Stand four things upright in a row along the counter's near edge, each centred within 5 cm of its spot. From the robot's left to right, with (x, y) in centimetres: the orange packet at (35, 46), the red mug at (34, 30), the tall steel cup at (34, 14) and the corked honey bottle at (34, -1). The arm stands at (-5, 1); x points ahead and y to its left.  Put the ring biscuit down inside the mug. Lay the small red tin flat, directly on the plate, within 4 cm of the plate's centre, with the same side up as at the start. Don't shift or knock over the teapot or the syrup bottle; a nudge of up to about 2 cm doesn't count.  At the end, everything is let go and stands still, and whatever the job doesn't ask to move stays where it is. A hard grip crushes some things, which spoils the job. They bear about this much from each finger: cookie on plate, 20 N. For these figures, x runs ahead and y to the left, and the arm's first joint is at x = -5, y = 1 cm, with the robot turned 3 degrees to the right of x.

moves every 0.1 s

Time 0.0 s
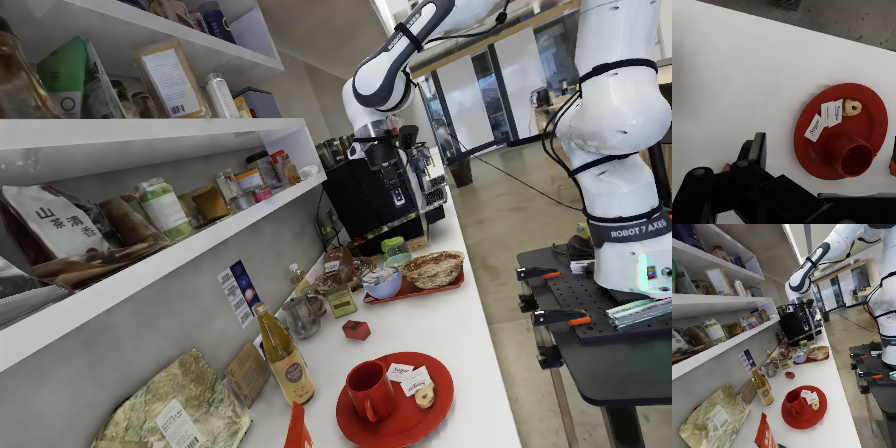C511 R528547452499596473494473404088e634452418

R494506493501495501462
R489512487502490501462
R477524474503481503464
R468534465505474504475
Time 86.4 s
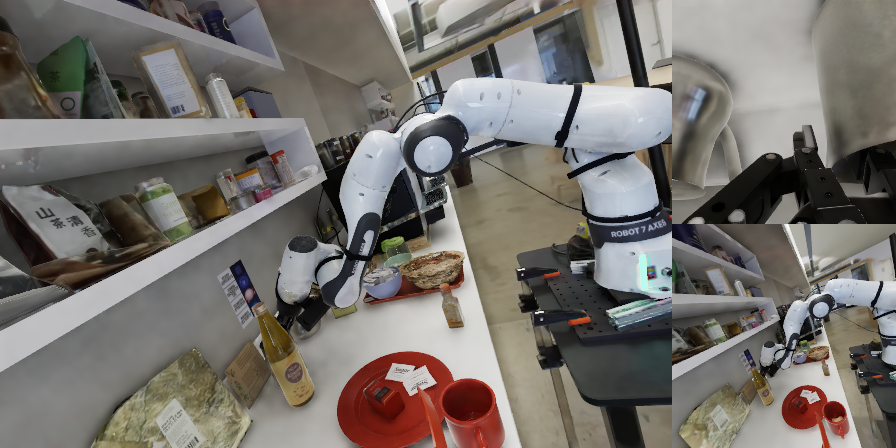C511 R415608469445576533448500414021e550511427

R502500499500500499474
R502500499500500499484
R502500499500500499492
R502499499500500499492
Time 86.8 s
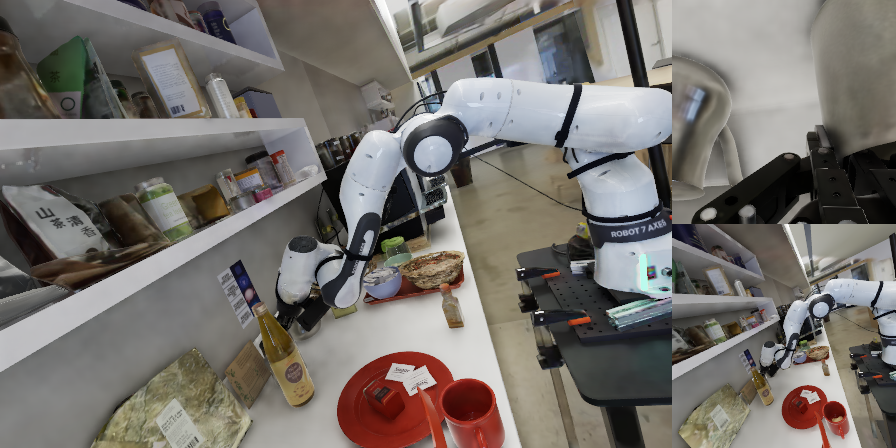C511 R415608469444576533449500414008e550511427

R502499499500500499492
R502499500
hold
hold
hold
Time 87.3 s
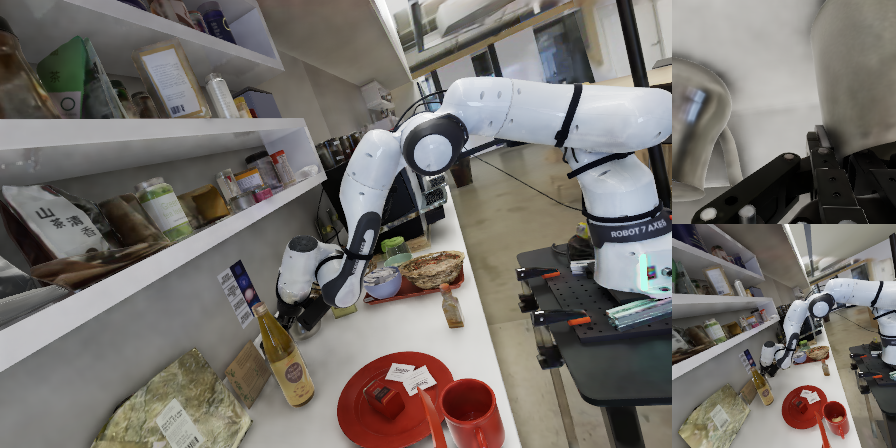C511 R416608469445577533449500414008e551511427

R503493508500504499492
R505487516500508500492
R509480524500513500492
R511473529500516501492
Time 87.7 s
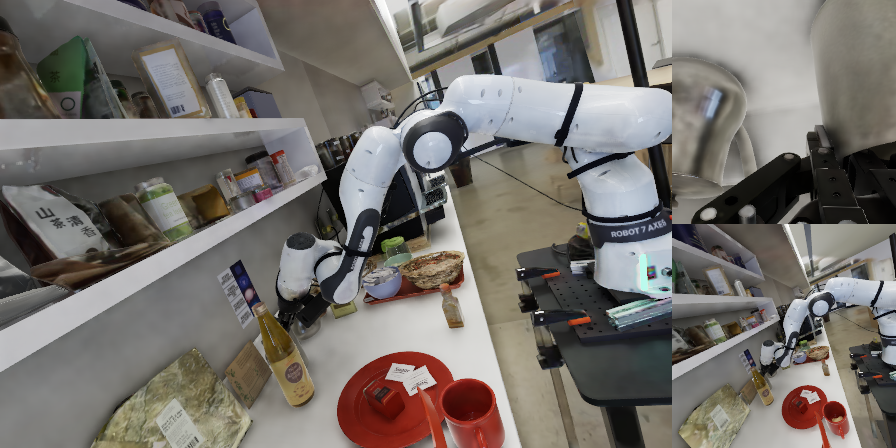C511 R418606473448578536443501418008e551509427

R519465526500519501492
R526461519500520502492
R535457511500521502492
R542456505500521502492
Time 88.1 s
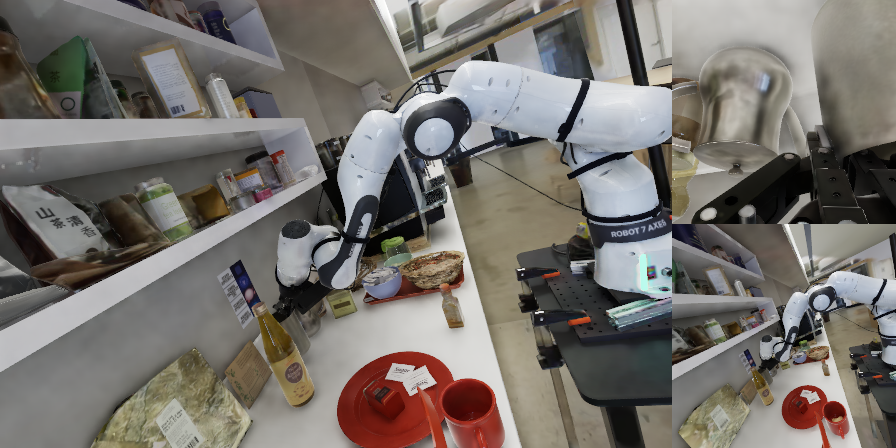C511 R424597480455577545430501429008e554501424

R546455503499521501492
R549455503499521501492
R551454502499521502492
R552453501500521502492e530455469
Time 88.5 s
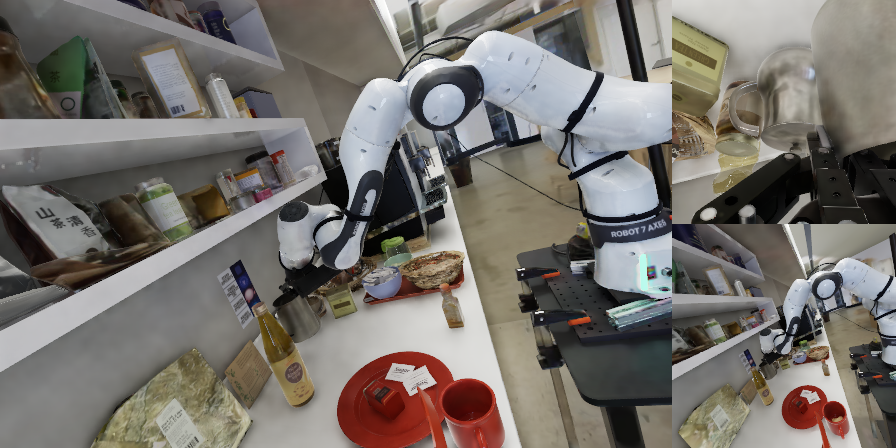C511 R438586482465577553418502443008e560488416

R554455490500519502492e535454466
R556456478500517503492
R561458464499514503492
R565459455499513503492
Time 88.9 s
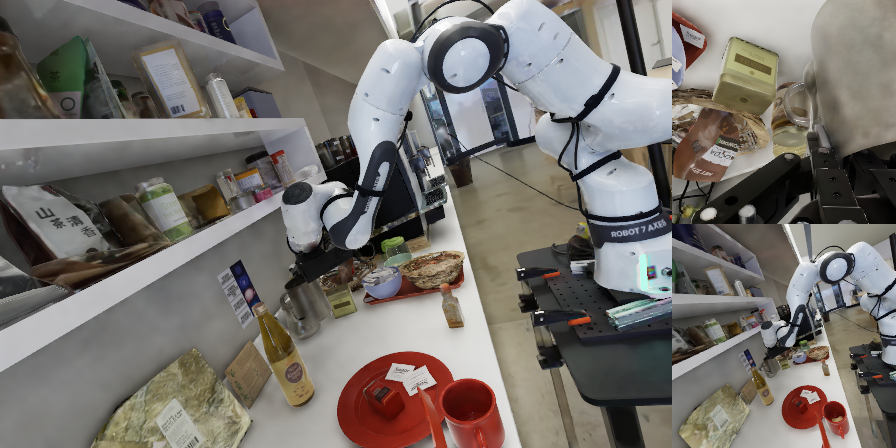C511 R454577477475577559410503457008e571476408

R569464451499511503492
R570469450499510504492
R569480452498507504492
R567488454498506504492
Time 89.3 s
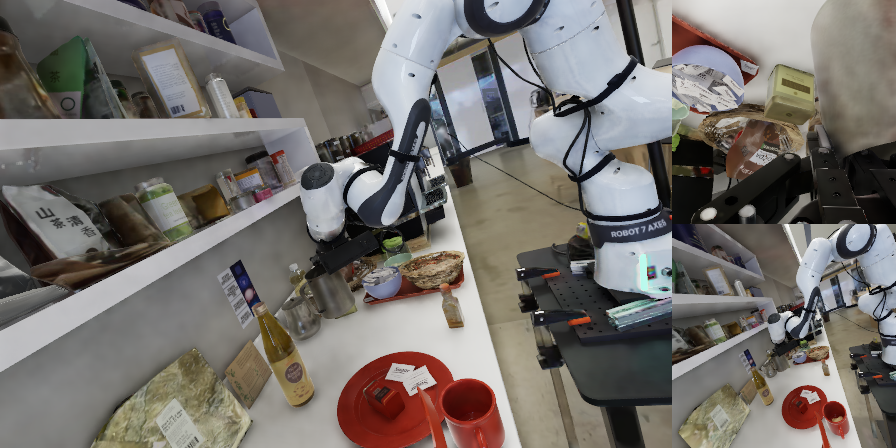C511 R476572463480576562407505464008e587463404

R563496458497504504492
R558500461497503505492
R554503464497503505492
R552504466498503505492
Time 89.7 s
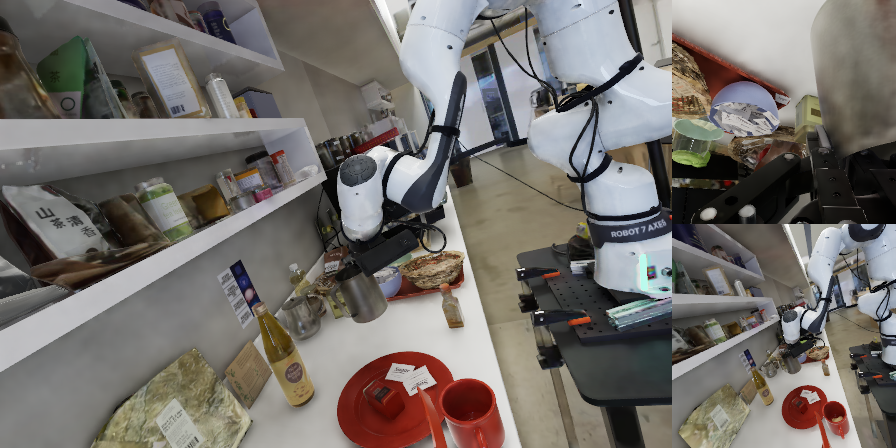C511 R496576451481576562406505465008e602456410

R550504466498503505492
R549504466498502506492
R548504466498502506492
R547504466497503506492
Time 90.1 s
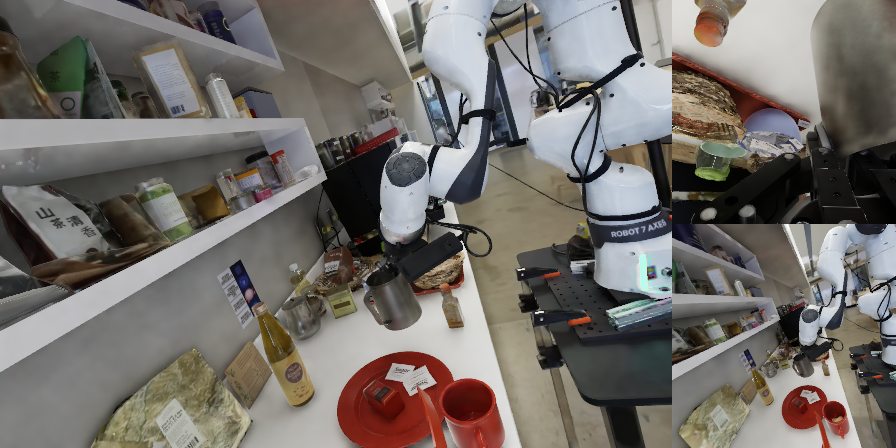C511 R514582441481576562406505465008e612454419

R547504466497503505492
R546505466498503505492
R543507468499503505492
R541511470499503505492
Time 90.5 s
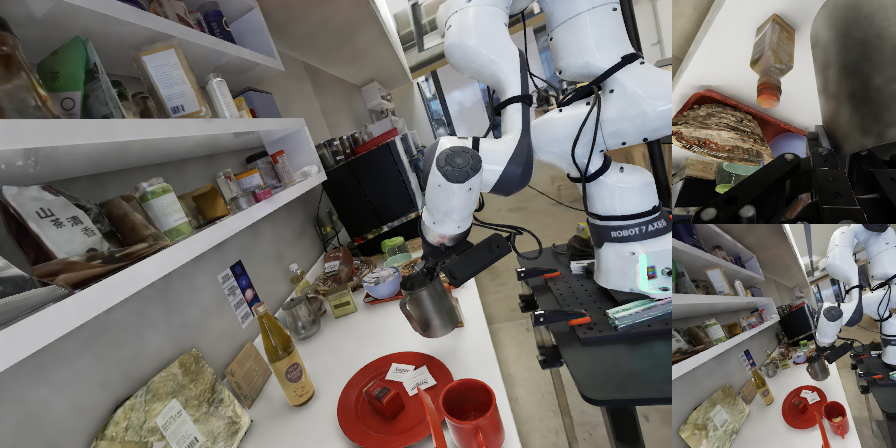C511 R531588430481577561407504465008e619453425

R531516475499503505492
R522521480499503505492
R511522487500504505492
R502524490499504505492
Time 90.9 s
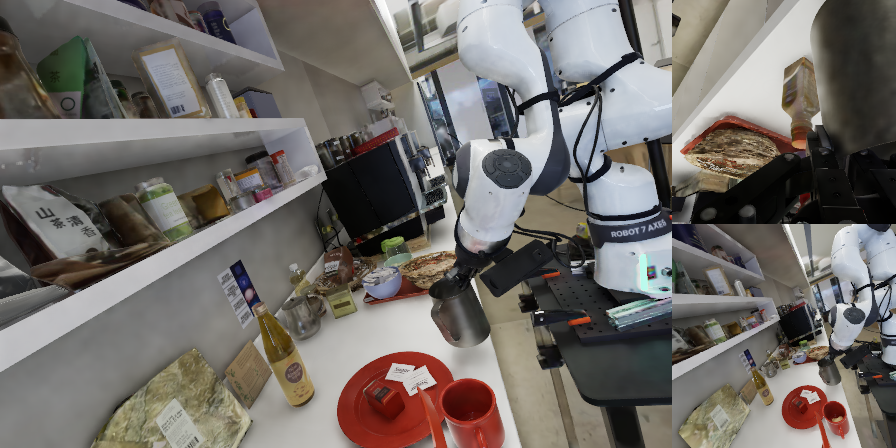C511 R544595425480577560406504465008e620453425

R493517493499503504492
R486510496500503504492
R483503498500503504492
R481500498500503504492
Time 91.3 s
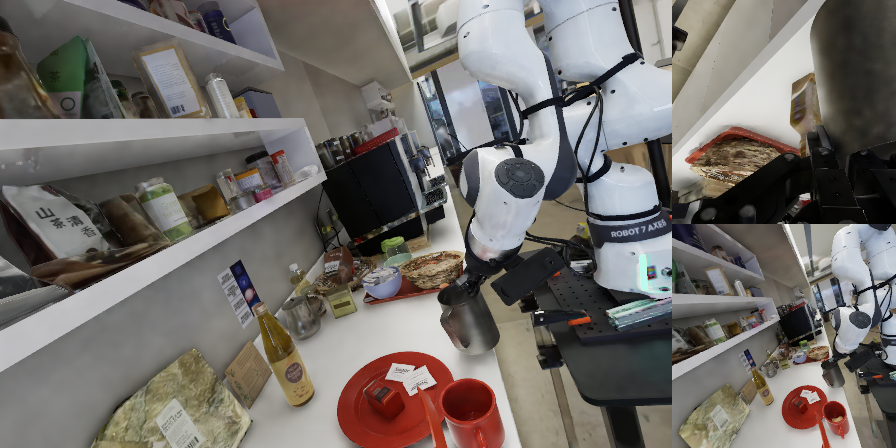C511 R546599424481577561406504465008e617453421

R479498498499503505492
R479497497499503505492
R481497498500502504492
R486499500
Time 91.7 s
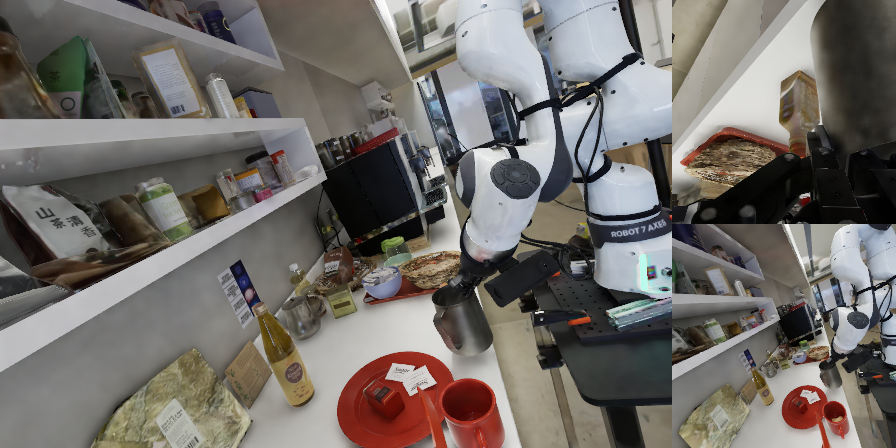C511 R542598423479577560406500466008e616453420

R492500501
R498501502
hold
R502500500
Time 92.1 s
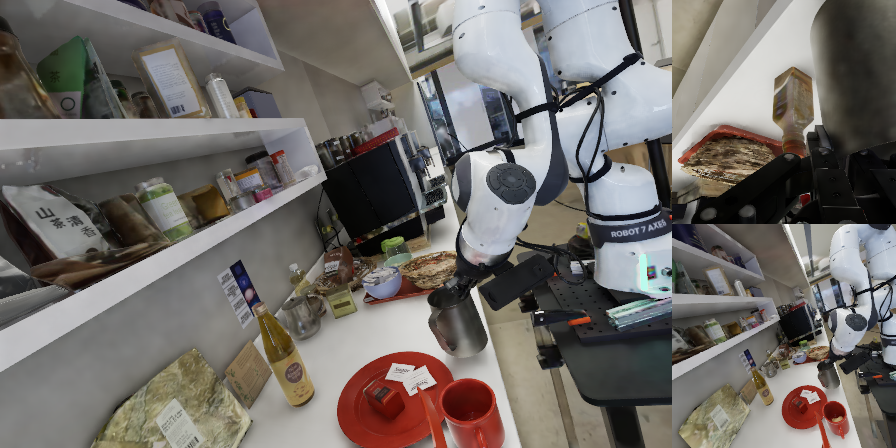C511 R540599424479576561406500467008e614453417

R502500499
R502500499
R502499499
R502499500
R502499500
R502499500
R502499500
R502499500
R500504499
R499508499
R497512499
R496516501
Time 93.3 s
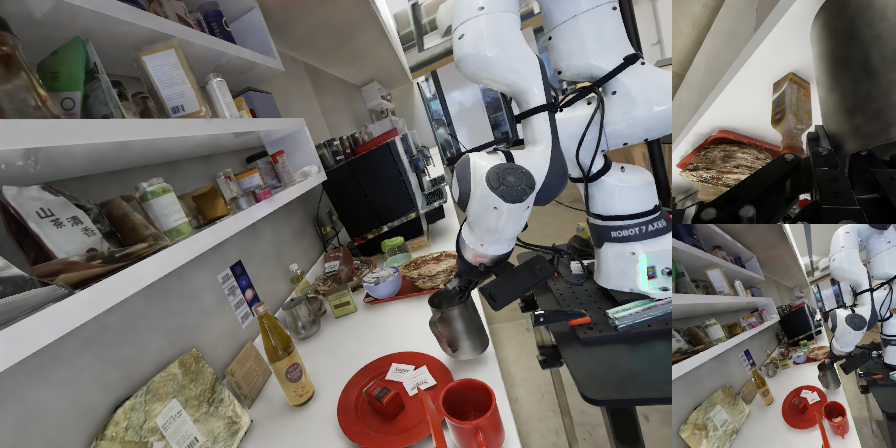C511 R541600423479577560406500467008e613453417

R495518502
R493519503
R493517503
R493515503
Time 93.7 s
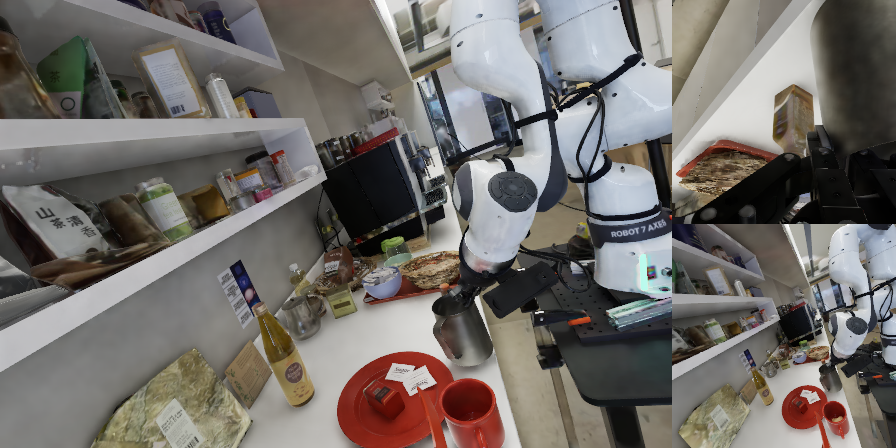C511 R541604422479578559406500467008e610454412

R494513503
R495512502
R495510502
R495507501
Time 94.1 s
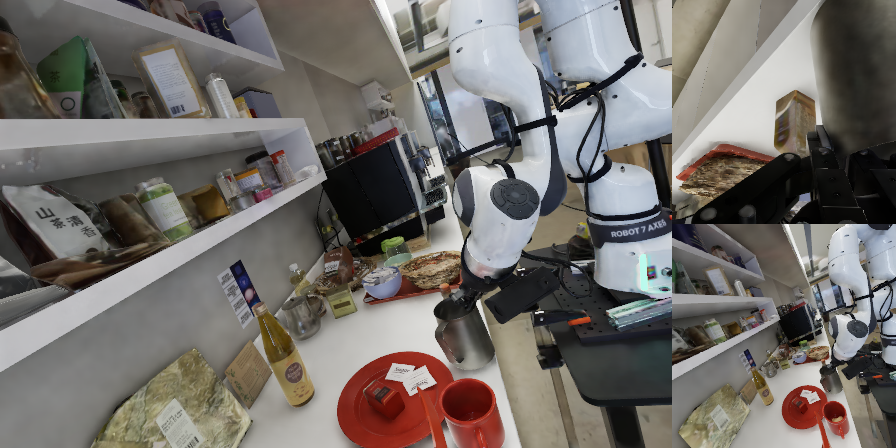C511 R541606423480578560405500467008e608455409

R494505501
R494504501
R494503500501500501537
R494503500501500501537
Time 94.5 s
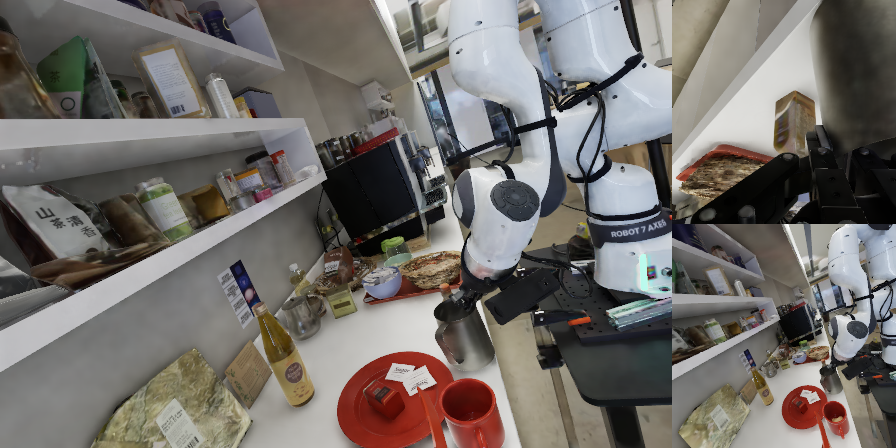C511 R541607423479577560405500468014e607455408

R495503501501500501536
R498504501501500500526
R501504500501500499516
R502503500501500499506
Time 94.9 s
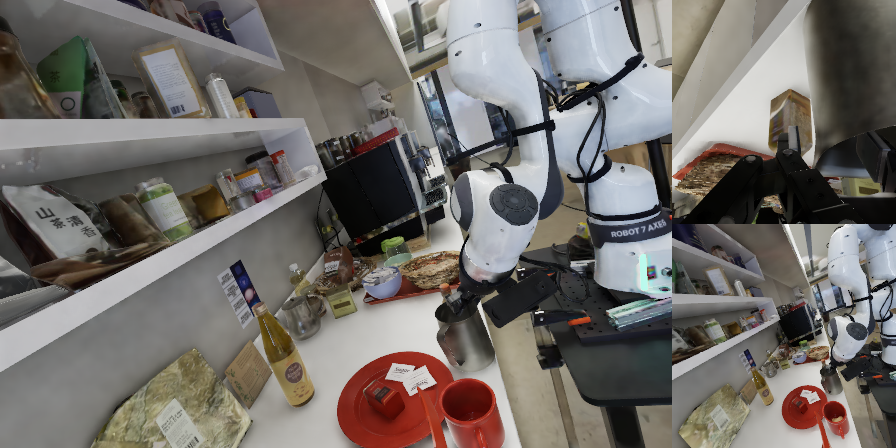C511 R540607423479577561406500467046e606455406

R501501499
R501500499
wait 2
R502499500
R502499500
hold
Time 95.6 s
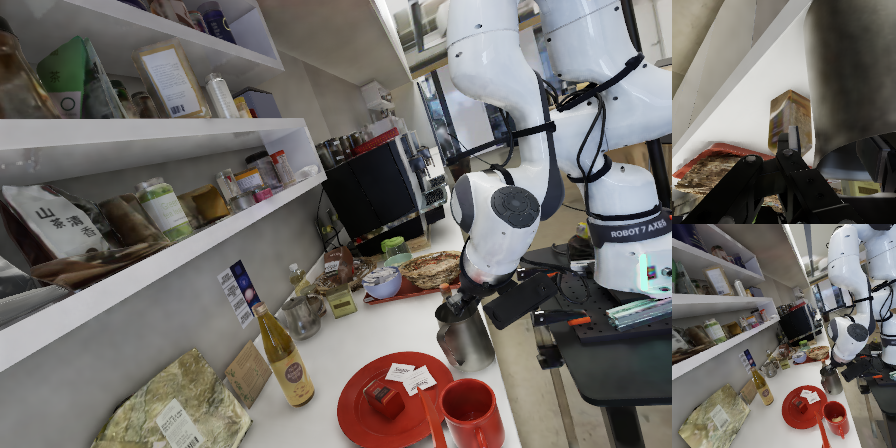C511 R540608423479576561406500467046e605456405

hold
hold
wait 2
R501489500
R501478500
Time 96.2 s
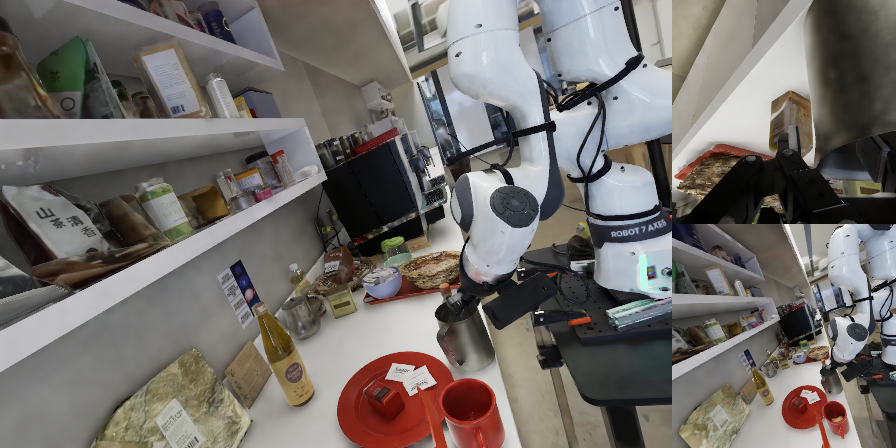C511 R539607423479577561405500468046e606455406

R500466501
R501457501
R497453503500499499540
R493452505499499499540
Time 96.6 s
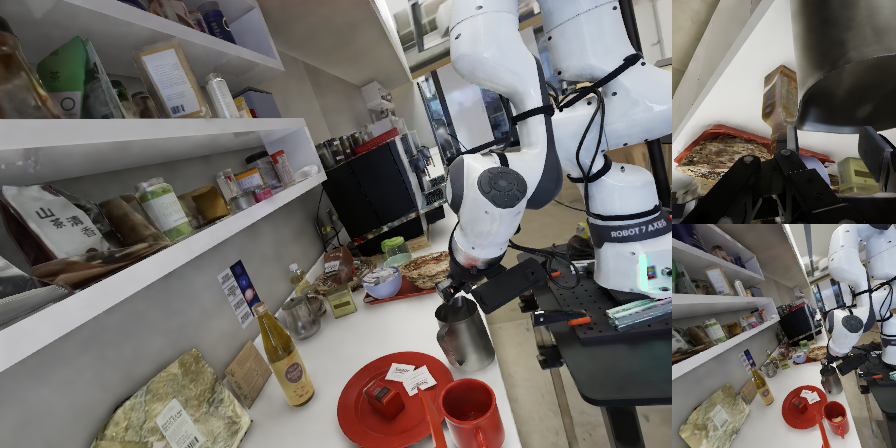C511 R536597423479576561405499468053e613453416

R490456507499499499540
R487460509499499499531
R490471509500499499521
R494482508501500499511
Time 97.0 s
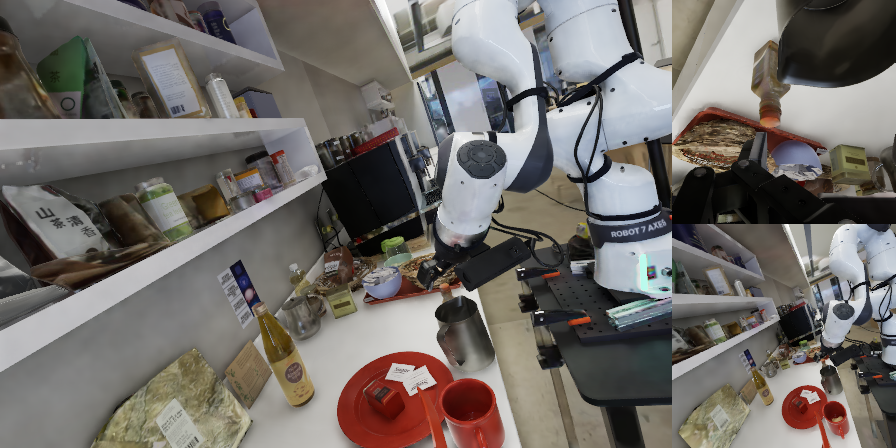C511 R533587423478577559405498468088e621453426

R499490507
R501494506
R501496506
R500496506
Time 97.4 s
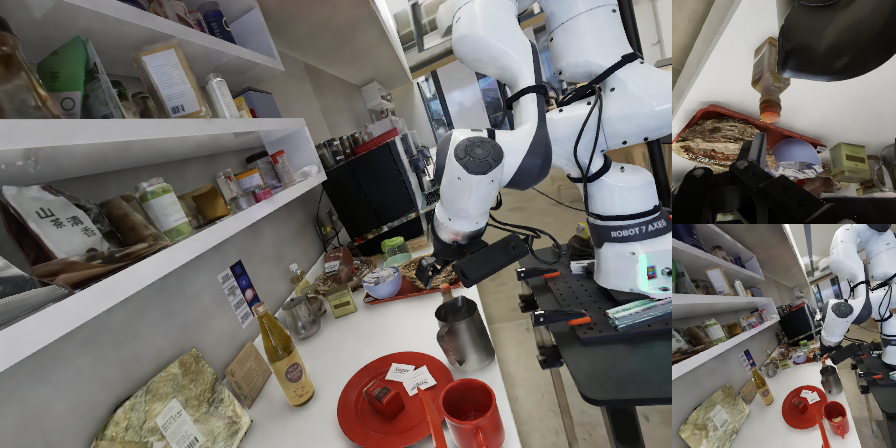C511 R533586424479577560405499468089e622453427

R500496505
R499497504
R499498502
hold
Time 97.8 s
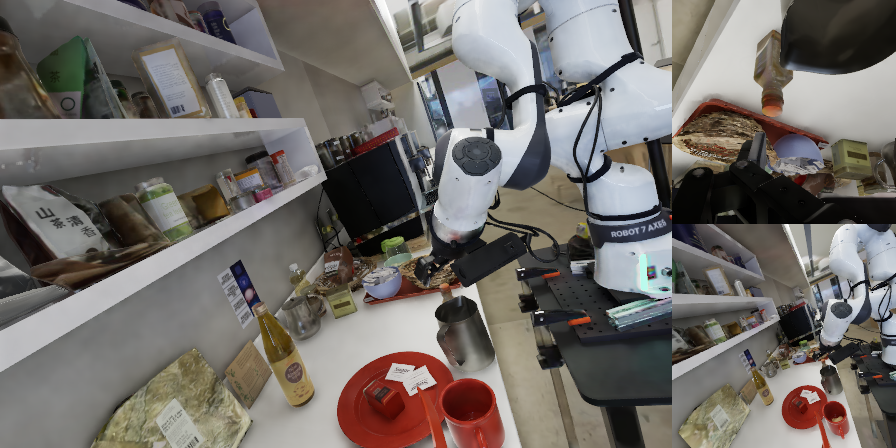C511 R533585425479576561405500468089e622453427

hold
hold
hold
hold
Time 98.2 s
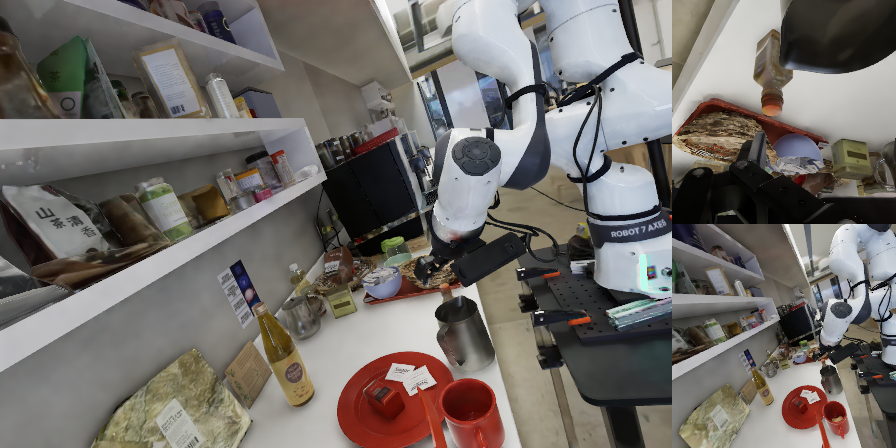C511 R533585425479576561405500468089e622453427

hold
hold
hold
hold
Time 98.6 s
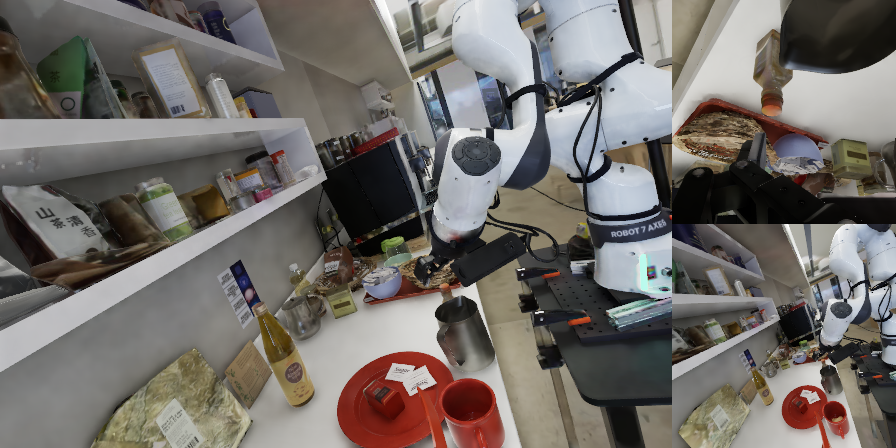C511 R533585425479577561405500468089e622453427

hold
hold
hold
hold
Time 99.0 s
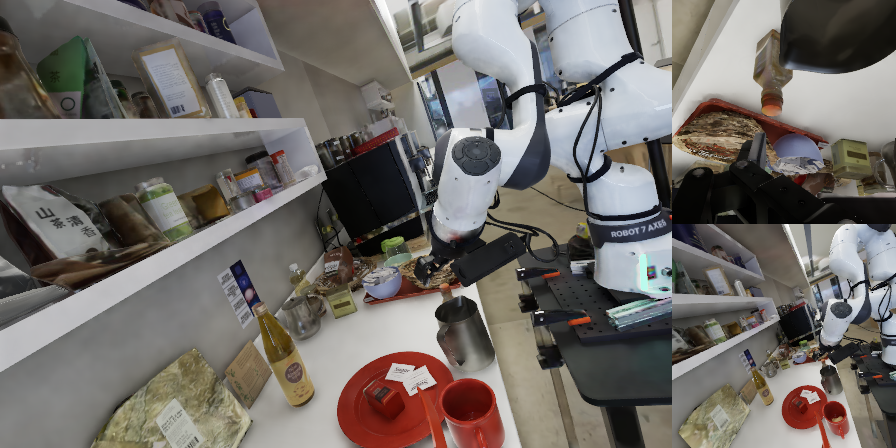C511 R533585425479577561405500468089e622453427

done
